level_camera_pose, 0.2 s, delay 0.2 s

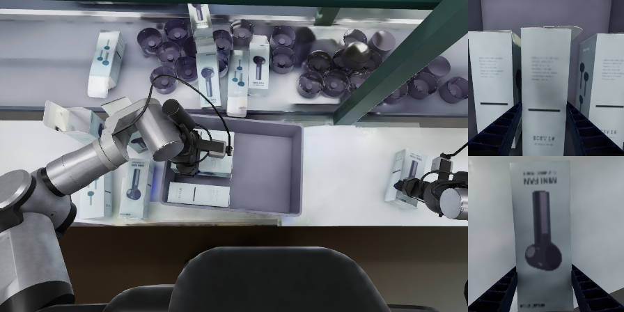R 570 834 111, 13 94 31, 92 0 -38, 68. L -80 792 189, 27 96 -2, -8 0 -100, 61. Camera 884, 3 97 25, 100 -3 0
R642708278513594531592500462068 L480698297527596498492500400061

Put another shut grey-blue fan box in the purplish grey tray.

R643699277504595532597504475064 L481698309527596498492500400058
